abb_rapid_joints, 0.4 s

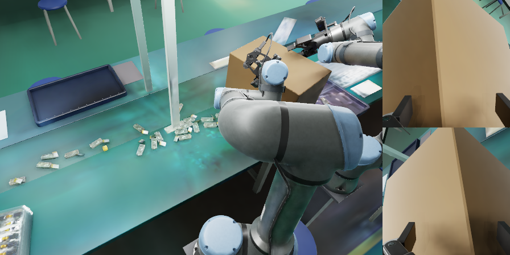R joints -110 -88 -121 -31 140 5, 492 -406 297, 55 61 -57, 5 -70 -71, 88. L joints -127 -101 -114 -1 87 -58, 454 -218 295, 62 -53 -57, 5 -71 71, 88. Camera -161 495 956, 56 -33 -76, -50 -87 0
T_ROB_R: MoveAbsJ [-110.0,-88.4,-121.4,-31.3,139.7,4.7], vmax, fine, tool0;
T_ROB_R: g_MoveTo 87.6;
T_ROB_L: MoveAbsJ [-126.8,-100.7,-113.8,-0.7,86.9,-58.1], vmax, fine, tool0;
T_ROB_L: g_MoveTo 87.6;

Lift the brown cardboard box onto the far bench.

T_ROB_R: MoveAbsJ [-109.5,-88.1,-121.4,-31.1,139.4,5.3], vmax, fine, tool0;
T_ROB_L: MoveAbsJ [-127.0,-100.8,-113.2,-1.2,87.0,-58.2], vmax, fine, tool0;
